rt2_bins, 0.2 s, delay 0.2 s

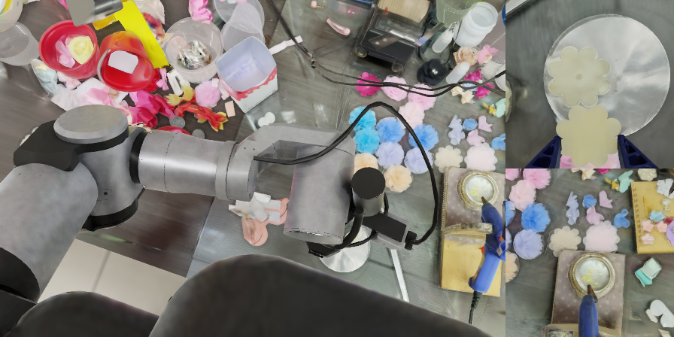R 343 -321 233, 56 14 -82, 27 -96 2, 103. L 253 -85 56, -2 -27 -96, -100 6 1, 36. Camera 141 21 869, 20 7 -98, 32 -95 0

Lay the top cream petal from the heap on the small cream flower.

0 128 128 128 128 128 128 0 128 128 128 128 127 128 192
